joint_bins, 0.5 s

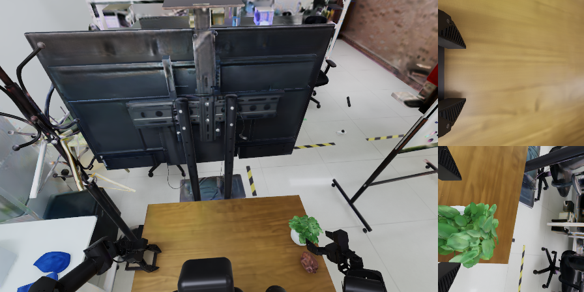R joints 55 -33 -74 -132 -47 50 43, 308 -530 198, 75 19 -64, 25 -97 0, 108. L joints -36 87 -68 -107 28 -3 -52, 301 275 16, -2 -59 -81, -100 3 0, 72. Camera -70 -36 1243, 70 -4 -71, -6 -100 0

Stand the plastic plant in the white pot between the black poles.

132 128 129 138 135 117 138 255 128 128 128 128 128 128 128 170
